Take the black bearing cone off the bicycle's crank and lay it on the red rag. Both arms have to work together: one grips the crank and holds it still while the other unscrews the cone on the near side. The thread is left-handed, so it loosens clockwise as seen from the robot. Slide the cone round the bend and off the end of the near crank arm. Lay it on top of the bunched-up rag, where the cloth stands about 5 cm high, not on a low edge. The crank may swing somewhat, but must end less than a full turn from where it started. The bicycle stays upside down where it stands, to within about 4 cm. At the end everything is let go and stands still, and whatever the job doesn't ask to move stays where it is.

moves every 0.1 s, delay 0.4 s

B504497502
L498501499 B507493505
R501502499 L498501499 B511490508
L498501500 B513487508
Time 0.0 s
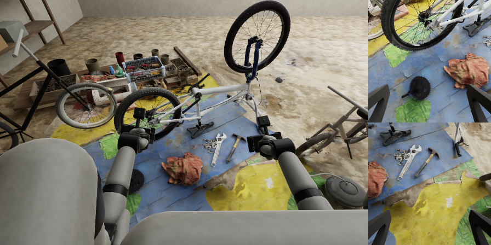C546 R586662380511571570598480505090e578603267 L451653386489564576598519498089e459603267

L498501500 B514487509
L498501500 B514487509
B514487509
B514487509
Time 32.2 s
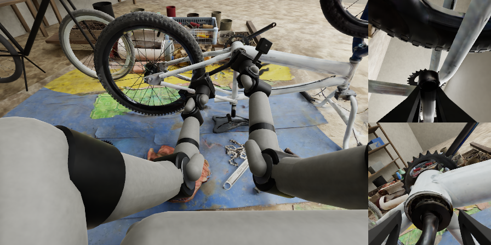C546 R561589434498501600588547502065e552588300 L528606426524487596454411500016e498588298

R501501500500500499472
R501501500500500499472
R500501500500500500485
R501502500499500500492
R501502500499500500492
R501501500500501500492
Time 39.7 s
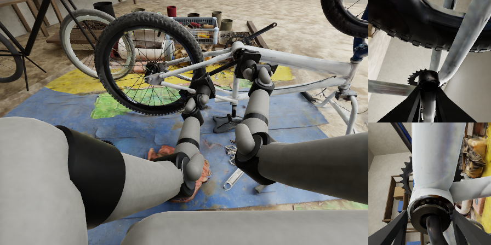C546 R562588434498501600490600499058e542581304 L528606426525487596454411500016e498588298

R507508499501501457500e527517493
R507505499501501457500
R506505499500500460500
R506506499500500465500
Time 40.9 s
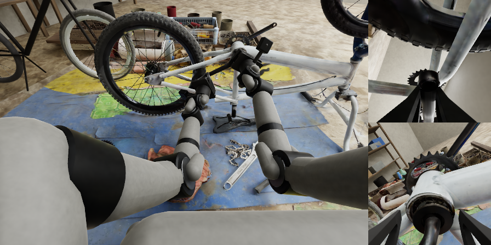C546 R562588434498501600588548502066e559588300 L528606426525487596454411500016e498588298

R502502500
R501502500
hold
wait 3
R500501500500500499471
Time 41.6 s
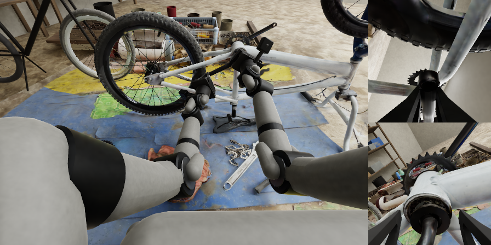C546 R562588434498501600588547501066e559588300 L528606426525487596454411500016e498588298

R500501500500500500471
R500501500500500500484
R500502500501499500493
R501501500501499500493
R501502500500500500493
R500502500500500508490
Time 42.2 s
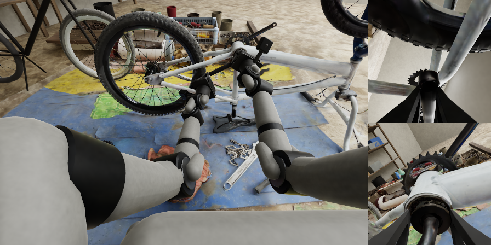C546 R562588434499501600588547501045e559588300 L528606426525487596454411500016e498588298

R501502500500500515490
R499501499500499529494
R498501499500499540495
R498501499500499544494
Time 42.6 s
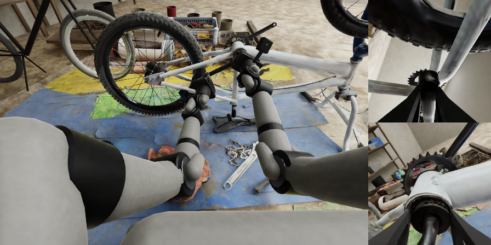C546 R562588434499501600588548500044e558588300 L528606426524487596454411500016e498588298

R497499499501500544504
R497499499501500544500
R497498500501500544500
R496499500500499534500
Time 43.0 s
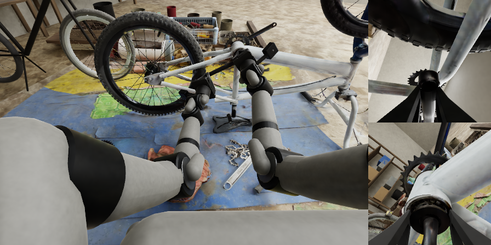C546 R563589435499502600560580499043e553587301 L528606426524487596454411500016e498588298

R496498500500499523500
R497498500501499511500
R497498500501499504500
R497498500
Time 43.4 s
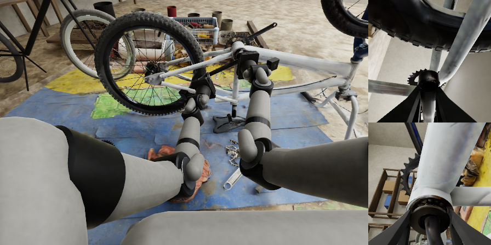C546 R563589434499501600504600499043e544583303 L529606426525487596454411500016e498588298

R497498500
R497498500
R497498500
R497498500
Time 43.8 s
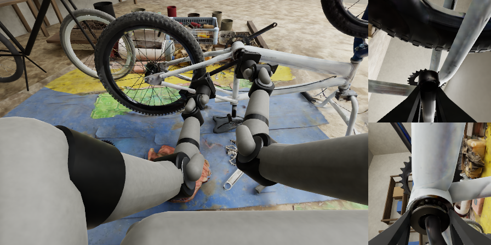C546 R563589434498502600491600498043e543581304 L529606426525487596454411500016e498588298

R497498500
R497498500501499500523
R497498500501499499523
R499499500501500487515
R500500500501500475500
R502500500502500464500
R508507498501501459500
R508506498501501457500
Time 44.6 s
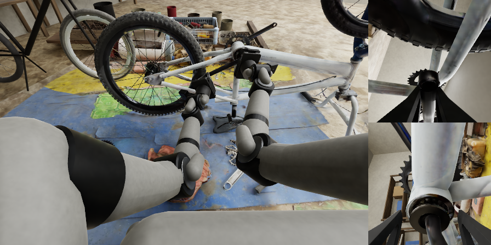C546 R562589434498502600494600498064e543582303 L528606426525487596454411500016e498588298

R505503498502500457500
R505502498502500461500
R505504499501500465500
R504504499501500474500
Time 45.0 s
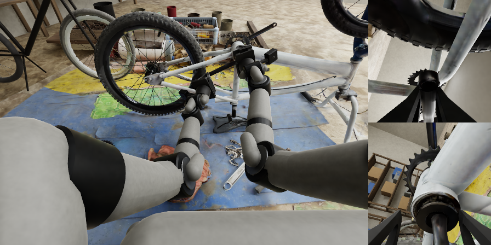C546 R561588435498502600543590499065e548585302 L528606426525487596454411500016e498588298

R503504499500500482500
R502500500501500491500
R501500500501500497500
hold
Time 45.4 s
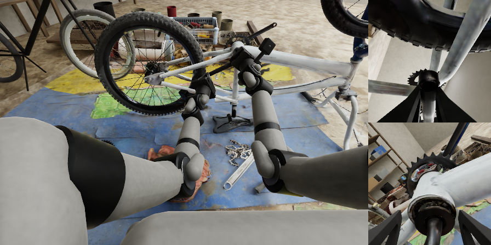C546 R562588434499501600583556500065e556588300 L528606426525487596454411500016e498588298

hold
hold
R500501500500500499472
R500502500500500499472
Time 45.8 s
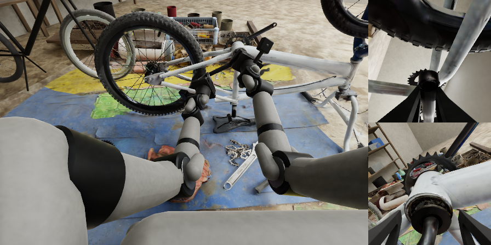C546 R562588434499501600588547501065e559589300 L528606426525487596454411500016e498588298

R500501500500500500485
R500502500500499500493
R500502500500499500493
R501502500500500500493
R501502500500500507504
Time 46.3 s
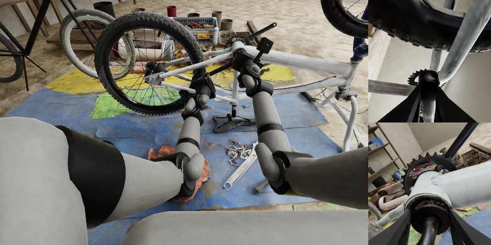C546 R562588434499501600588547501044e559589300 L528606426525487596454411500016e498588298

R501502500499500515500
R499501500499500529500
R498501499500499540500
R498501499500500544500
R497499499501500544500
R497499499500500544500
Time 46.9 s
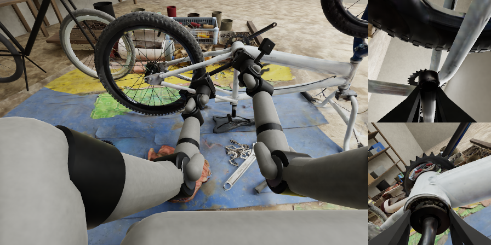C546 R563588434499501600581559500043e557588300 L528606426525487596454411500016e498588298

R496499500500500544500
R496499500500500533500
R496498500500499523500
R497498501500499512500
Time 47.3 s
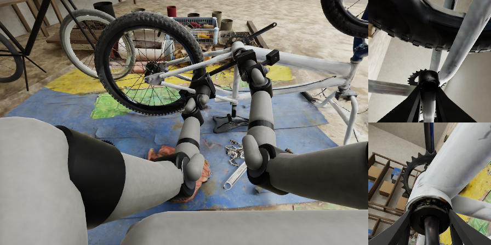C546 R563589434498501600525597500043e547585302 L528606426525487596454411500016e498588298

R497498501500499504500
R497498500
R497498500
R498499500
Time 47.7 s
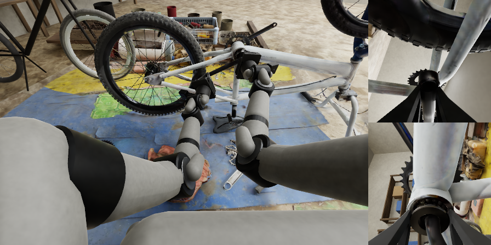C546 R563589434498501600492600499043e542582303 L529606426525487596454411500016e498588298

R498500500
R497499500
R497499500
hold
R499500500500500499523
R499500500500500497523
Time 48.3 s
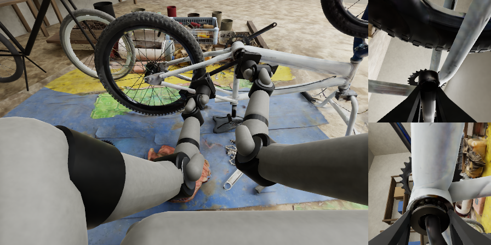C546 R563589434498501600489599499043e542581303 L528606426525487596454411500016e498588298

R500501500500500485515
R503502500501500474500
R507505499501501464500
R510507498501502459500
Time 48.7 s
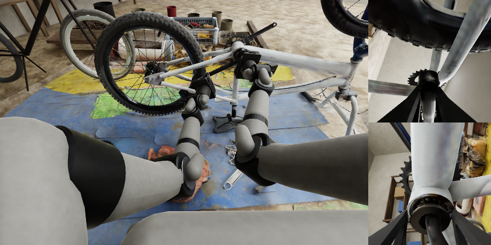C546 R562589434498501600490599499057e542581303 L528606426525487596454411500016e498588298

R508505498501501457500
R507504498502500457500
R508504498502501461500
R508505498502501464500
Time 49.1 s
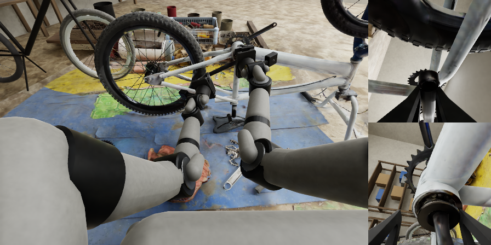C546 R561587434497502600529596499065e546584302 L528606426525487596454411500016e498588298

R505504499501500474500
R505505500500500483500
R504503500500500491500
R501500500501500496500
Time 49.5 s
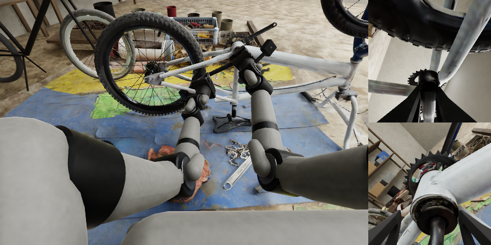C546 R561587434498501600577564501065e554588300 L528606426525487596454411500016e498588298

hold
hold
R502501500
R502501500
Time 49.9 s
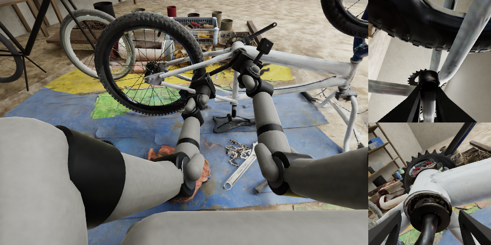C546 R562589434498502600588548501065e558589299 L528606426525487596454411500016e498588298

hold
hold
hold
hold
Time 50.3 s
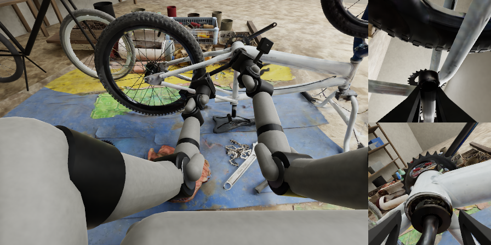C546 R562588434499501600588547501065e559589299 L528606426525487596454411500016e498588298

hold
R500501500500500500471
R500501500500500500471
R500501500500500500484
R502502500500500500493
R501502500500500500493
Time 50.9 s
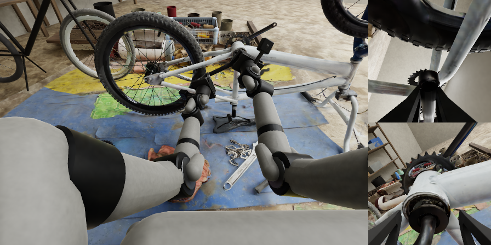C546 R563589434499501600589546501059e559589299 L528606426525487596454411500016e498588298

R501502500500500500493
R502502500499500508490
R502502500499500515490
R499502499500500529494
R499502499500500540495
R498501499500500545494
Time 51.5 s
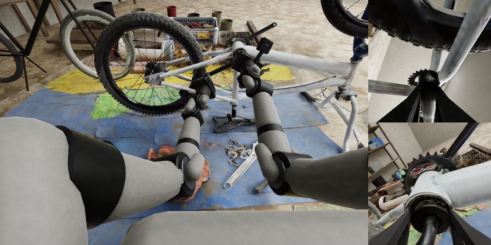C546 R562588434499501600587549501043e557589300 L528606426525487596454411500016e498588298

R498499499500500544504
R497499499500500544500
R497500499499500544500
R497499500499499533500
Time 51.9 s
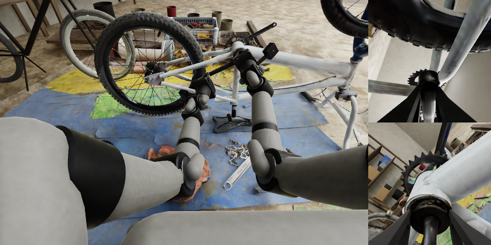C546 R563588434498501600560580500043e552588300 L528606426524487596454411500016e498588298

R497499500500499523500
R497499500501499512500
R497498500500500504500
R497499500
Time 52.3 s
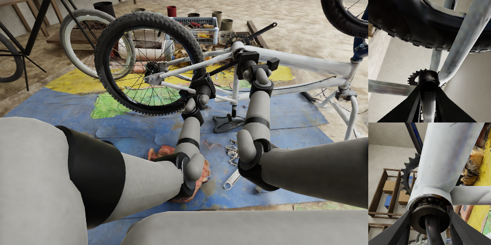C546 R563589434498501600504600499043e544583302 L529606426525487596454411500016e498588298

R498500500
hold
hold
R498500500
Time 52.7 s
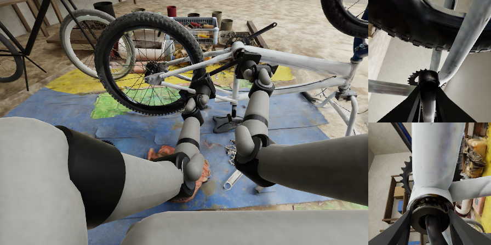C546 R563589434498501600490600499043e542581303 L529606426525487596454411500016e498588298

hold
R499500500500499499523
R499500500500499498523
R501501500501500486515
R501500500501500474500
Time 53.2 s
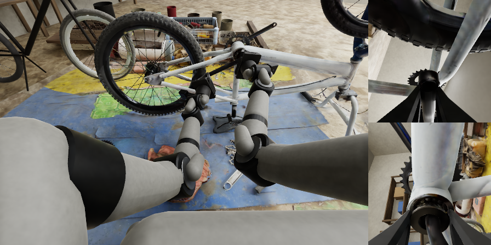C546 R563589434499501600490599499043e542581303 L528606426525487596454411500016e498588298

R504502500501501464500
R509508498501502458500
R507507498502501457500e527518492
R506506498501500457500
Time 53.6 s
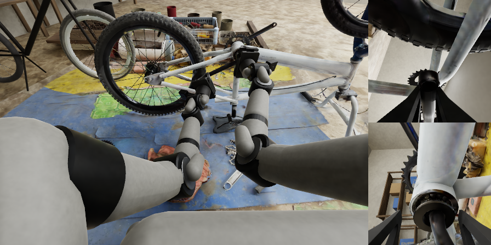C546 R561587434496501600502600499065e543582303 L528606426525487596454411500016e498588298

R507507498501500460500
R507505499501500464500
R504504499501500474500
R502505500500500483500
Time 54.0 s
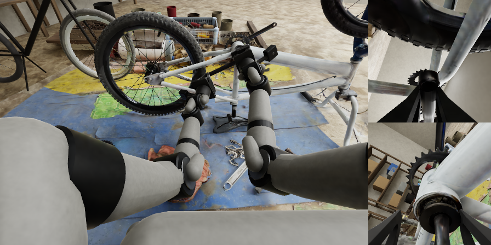C546 R561587434498501600556583500065e550587301 L528606426525487596454411500016e498588298

R502502500500500491500
R501502500500499496500
R502502500
R501502500
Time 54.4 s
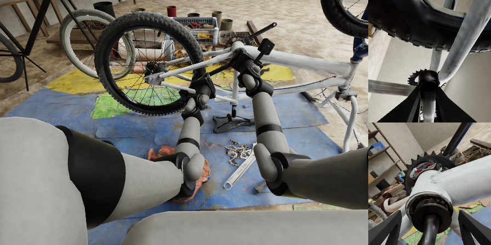C546 R562588434499501600586551501065e558589299 L528606426525487596454411500016e498588298

hold
hold
hold
hold
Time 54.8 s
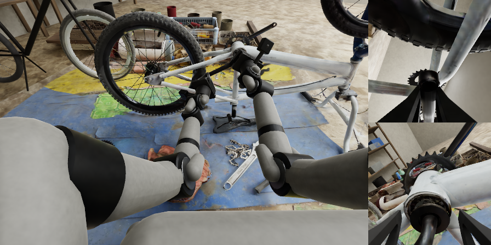C546 R562588434499501600588547501065e559589299 L528606426525487596454411500016e498588298

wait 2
R500502500500500500472
R500502500500500500472
R500502500500500500485
R501503500500500500494
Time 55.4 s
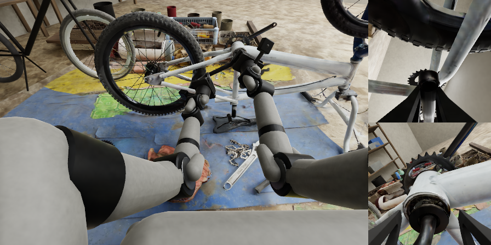C546 R563588434499501600589546501065e560589299 L528606426525487596454411500016e498588298

R501503500500500500494
R501503500500500500494
R501503500500500508504
R502503500500500515500
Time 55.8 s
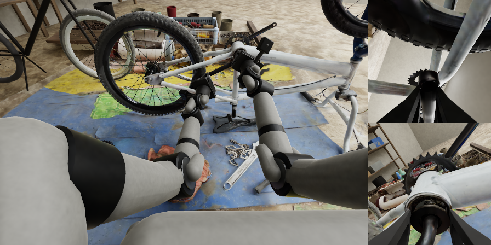C546 R562588434498501600589546501043e559589299 L528606426524487596454411500016e498588298

R499503499499500530500
R499503499499500541500
R498502499499500544500
R497500499500500544500
R497500499500501544500
R496501500499501544500
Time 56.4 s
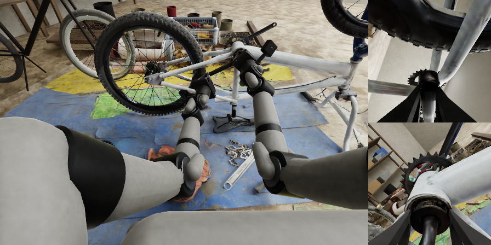C546 R563588434498501600566575500042e554588300 L528606426524487596454411500016e498588298

R496500500499500534500
R496499500500499523500
R496499500500499512500
R496499500500499504500
